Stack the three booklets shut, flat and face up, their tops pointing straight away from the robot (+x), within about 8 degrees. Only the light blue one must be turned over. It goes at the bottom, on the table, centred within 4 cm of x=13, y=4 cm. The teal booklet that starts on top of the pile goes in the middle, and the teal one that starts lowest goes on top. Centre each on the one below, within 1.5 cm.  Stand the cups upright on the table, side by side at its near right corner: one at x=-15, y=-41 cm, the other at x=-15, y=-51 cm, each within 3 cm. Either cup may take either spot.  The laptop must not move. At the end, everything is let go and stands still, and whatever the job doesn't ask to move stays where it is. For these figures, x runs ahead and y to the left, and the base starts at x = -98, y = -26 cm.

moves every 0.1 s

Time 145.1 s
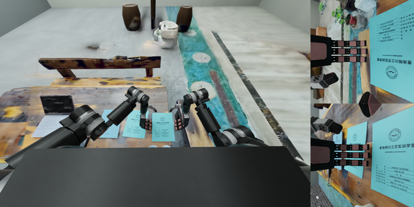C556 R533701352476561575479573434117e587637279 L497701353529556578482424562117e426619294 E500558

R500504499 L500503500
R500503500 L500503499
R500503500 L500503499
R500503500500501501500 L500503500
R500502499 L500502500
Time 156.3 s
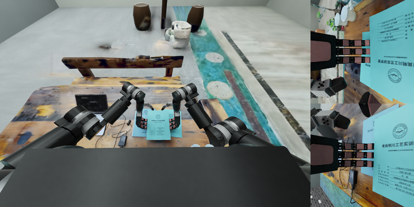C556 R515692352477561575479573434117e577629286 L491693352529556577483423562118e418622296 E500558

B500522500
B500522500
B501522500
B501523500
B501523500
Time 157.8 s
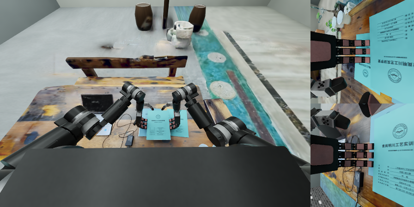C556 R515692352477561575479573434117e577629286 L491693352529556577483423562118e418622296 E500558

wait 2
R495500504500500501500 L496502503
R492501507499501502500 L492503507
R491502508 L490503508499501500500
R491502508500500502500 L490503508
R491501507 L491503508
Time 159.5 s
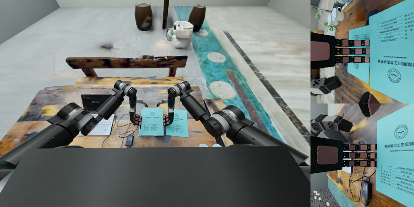C557 R504696363473560576472570435117e570617295 L477698364530557576485424563118e410621301 E500558

R492506500 L491507500
R492507499 L490508500500500502500
R492506499 L489508500
R494504500 L493506500500500501500
R498502500 L497503500
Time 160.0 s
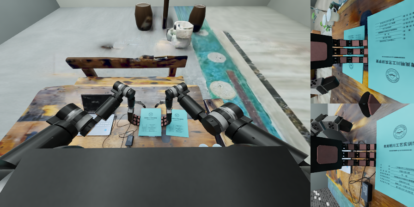C557 R500699363473560576472570435117e567614296 L472701364529558576487423563118e408622300 E500558

hold
R505499500 L495500500
R510499500 L490500500
R512501500 L488501500
R510501500 L490501500
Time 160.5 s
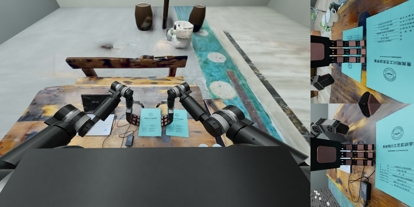C557 R504698363473560576472570435117e570617295 L468701364529558576487423563117e405623301 E500558

R507481500 L494480500
R505461500 L495460500
R502476501 L498475502e490494509
R501494501 L500494502e495497505
hold
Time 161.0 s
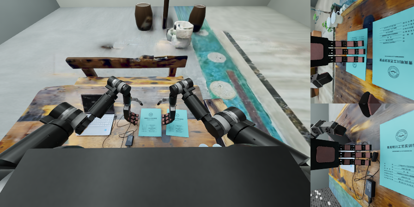C557 R506689363473560576472570435117e573619294 L467691364529558576487423563117e401622303 E500558

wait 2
B501497500
B501492500
B501487500
B501482500
B501479500
B501478500
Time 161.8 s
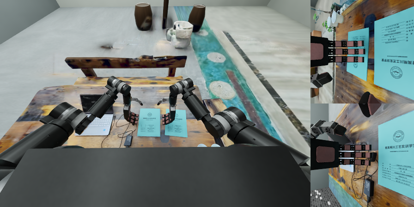C557 R506689363473560576472570435117e573619294 L467691364529558576487423563117e401622303 E500558

B501478500
B501478500
B501478500
B501477500
B501477500
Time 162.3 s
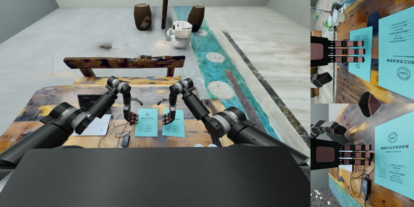C557 R506689363473560576472570435117e573619294 L467691364529558576487423563117e401622303 E500558

B501477500
B501477500
B501477500
B501478500
B500478500
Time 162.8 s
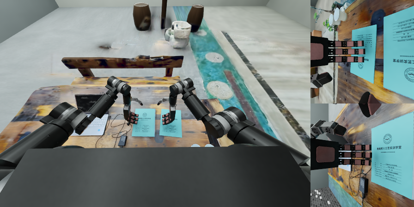C557 R506689363473560576472570435117e573619294 L467691364529558576487423563117e401622303 E500558

B500478500
B500478500
B500477500
B500477500
B500477500
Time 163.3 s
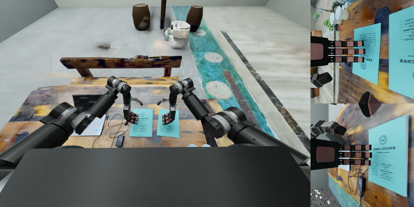C557 R506689363473560576472570435117e573619294 L467691364529558576487423563117e401622303 E500558

B500477500
B500477500
B500478500
B500478500
B500478500
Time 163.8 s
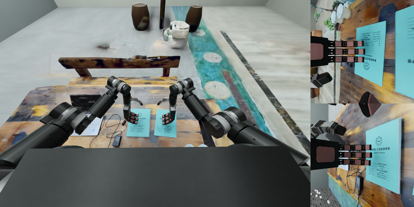C557 R506689363473560576472570435117e573619294 L467691364529558576487423563117e401622303 E500558

B500478500
B500477500
B500477500
B500477500
B500477500
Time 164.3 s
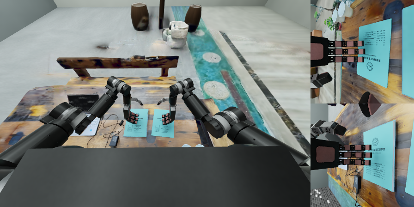C557 R506689363473560576472570435117e573619294 L467691364529558576487423563117e401622303 E500558

B500478500
B500478500
B500478500
B500478500
B500477500
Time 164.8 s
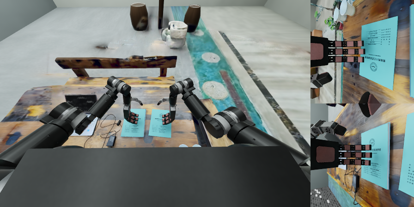C557 R506689363473560576472570435117e573619294 L467691364529558576487423563117e401622303 E500558

B500477500
B499477500
B499477500
B499477500
B499478500
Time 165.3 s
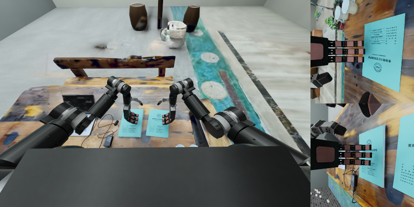C557 R506689363473560576472570435117e573619294 L467691364529558576487423563117e401622303 E500558

B499478500
B499478500
B499478500
B499477500
B499477500
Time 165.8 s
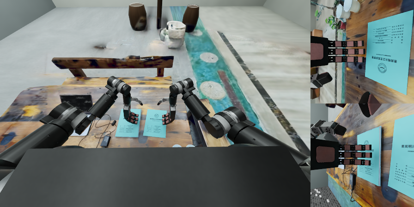C557 R506689363473560576472570435117e573619294 L467691364529558576487423563117e401622303 E500558

B499477500
B499477500
B499477500
B499478500
B499478500
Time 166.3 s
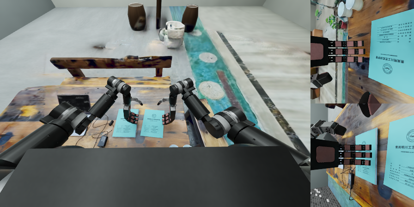C557 R506689363473560576472570435117e573619294 L467691364529558576487423563117e401622303 E500558

B499478500
B499478500
B499477500
B499477500
B499477500
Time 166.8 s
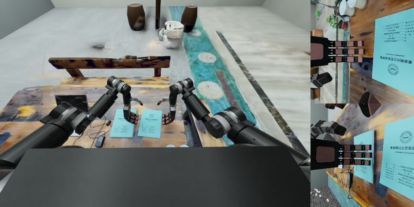C557 R506689363473560576472570435117e573619294 L467691364529558576487423563117e401622303 E500558

B499477500
B499478500
B498478500
B498478500
B498478500
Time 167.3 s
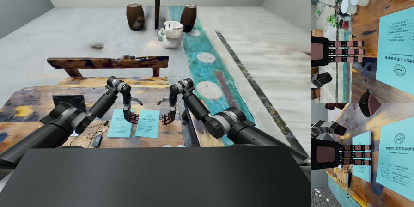C557 R506689363473560576472570435117e573619294 L467691364529558576487423563117e401622303 E500558

B498477500
B498477500
B498477500
B498477500
B498477500
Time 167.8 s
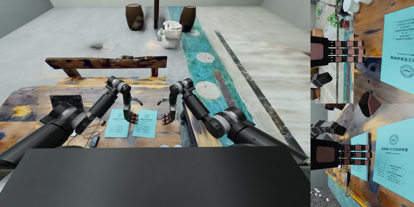C557 R506689363473560576472570435117e573619294 L467691364529558576487423563117e401622303 E500558

B498478500
B498478500
B498478500
B498478500
B498477500
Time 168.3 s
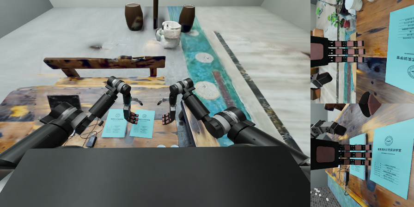C557 R506689363473560576472570435117e573619294 L467691364529558576487423563117e401622303 E500558

B498477500
B498477500
B498477500
B498477500
B498478500
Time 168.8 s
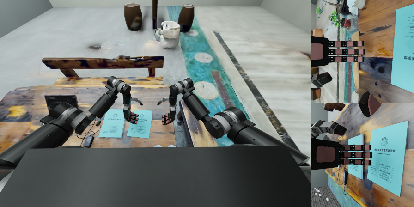C557 R506689363473560576472570435117e573619294 L467691364529558576487423563117e401622303 E500558

B498478500
B498478500
B498478500
B497477500
B497477500
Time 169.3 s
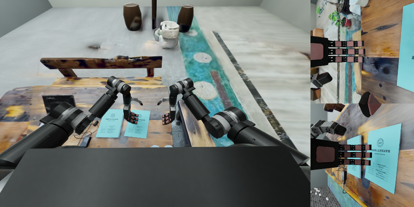C557 R506689363473560576472570435117e573619294 L467691364529558576487423563117e401622303 E500558

B497477500
B498477500
B498477500
B498478500
B498478500
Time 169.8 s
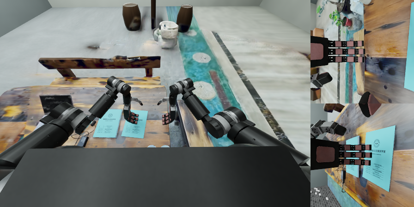C557 R506689363473560576472570435117e573619294 L467691364529558576487423563117e401622303 E500558

B498478500
B498478500
B498477500
B498477500
B498482500
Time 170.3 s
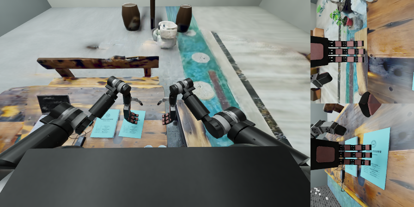C557 R506689363473560576472570435117e573619294 L467691364529558576487423563117e401622303 E500558

B498487500
B497492500
B497495500
hold
hold
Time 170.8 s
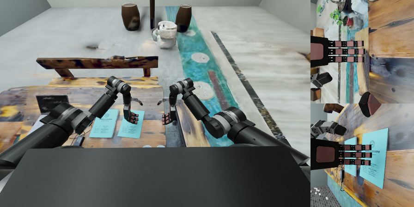C557 R506689363473560576472570435117e573619294 L467691364529558576487423563117e401622303 E500558

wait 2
L490503500500500501500e495505497
L463509501501501503500e482515488
L430515501501500505500e468524479
L408517499500497508500e462527473
L407515496500496509500e465522473
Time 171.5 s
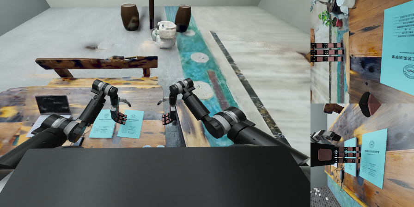C557 R506689363473560576472570435117e573619294 L435697364523559577495422562117e389631295 E500558

L434510496500496506500e476514481
L473505498500498503500e490505492
L496501499
hold
hold
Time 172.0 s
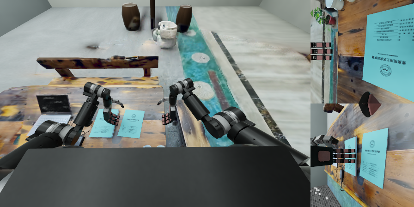C557 R506689363473560576472570435117e573620294 L423698364519560578497421562117e383634290 E500558

hold
R515506503500499498500e504505497
R546517506501498494500e513515492
R553519505500499493500e516517490
R527511501499501497500e508508495
R506503500
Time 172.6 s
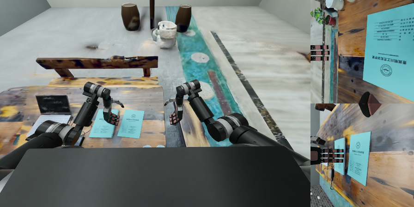C557 R522695364476561575479572434117e577624292 L423698364519560578497421562117e383634290 E500558

hold
hold
hold
R500506500 L500505500
R500512500 L500509500
R501514499 L500511500
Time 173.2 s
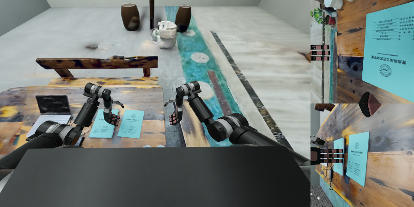C557 R522697364476561575478572434117e577624291 L423700364519560578497421562117e383635290 E500558

R501514499 L500511500500499499500
R501514499 L500511499
R501513499 L500511499
R500511499500499499500 L501509500
R500506499 L501504500
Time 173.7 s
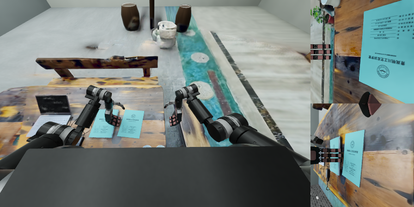C557 R522704364476561575479572434117e577624291 L423706364519560578495421562117e384635289 E500558

hold
L506500500
L512500500
L514499500500500499500
L514499501500500498500
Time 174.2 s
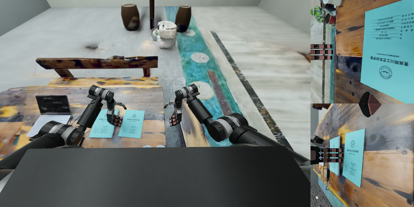C557 R522704364476562575480572434117e577624291 L428706364519560578495421562117e387635289 E500558

L514500501
L514499500500500499500
L514499500500500498500
L514500501
L514500501
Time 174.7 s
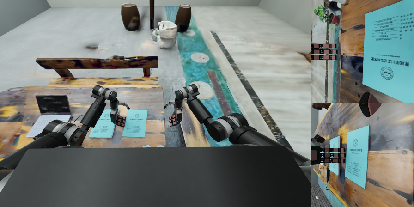C557 R522704364476562575480572434117e577624291 L435706364520559578492422562117e391634290 E500558

L514499501500501499500
Re505502502 L514499500
Re505502502 L514499500500500498500
L514499501
L514499501
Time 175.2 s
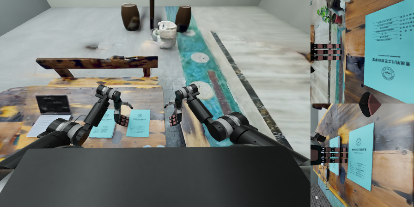C557 R522704364476561575480572434117e578624292 L443705364522559578491422562117e396633291 E500558

L514499501500500499500
L514500500
L514500500500500498500
L514499501
L514499501
